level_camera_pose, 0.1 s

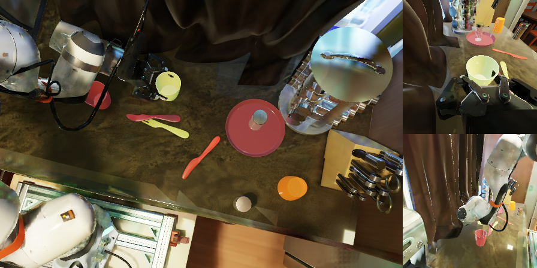R -101 967 347, 80 56 -22, -27 0 -96, 70. Camera 1024, 0 98 20, 100 0 0
R475742337580556478473500404070

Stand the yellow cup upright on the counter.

R475744337582553477473500404087
